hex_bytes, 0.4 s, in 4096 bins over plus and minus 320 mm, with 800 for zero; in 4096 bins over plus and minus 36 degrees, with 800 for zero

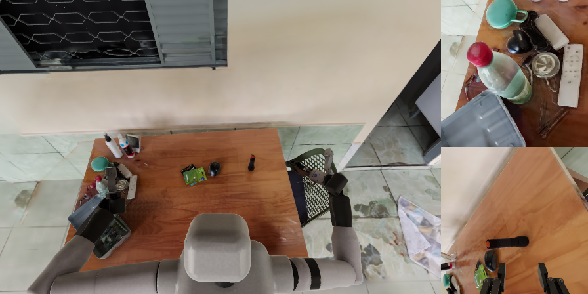R 335 1050 613, -48 58 66, 56 78 -28, 39. L -544 1098 436, -46 84 29, 87 38 31, 10. Camera 1250, -2 82 57, 100 2 0

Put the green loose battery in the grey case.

8008008008008008006DE66C76D7F47186B45C0FFF
